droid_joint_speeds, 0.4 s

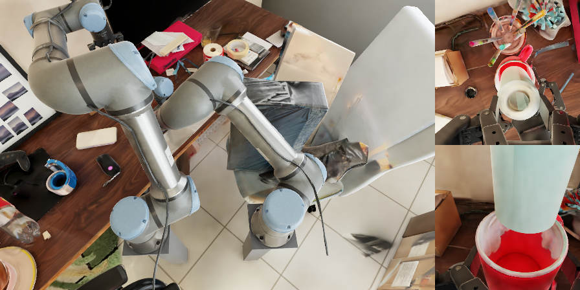R joints -41 -148 -83 24 94 -3, 667 374 58, 52 71 -46, 81 -59 0, 86. L joints -66 -117 -75 -78 90 -7, 670 377 207, 0 0 -100, 51 -86 0, 49. Camera -191 -34 971, 49 -1 -87, -4 -100 -1

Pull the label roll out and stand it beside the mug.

[-0.02, 0.33, -0.50, 0.16, 0.01, -0.01, 0.00, -0.01, 0.01, -0.01, 0.00, 0.00, -0.01, 0.89]
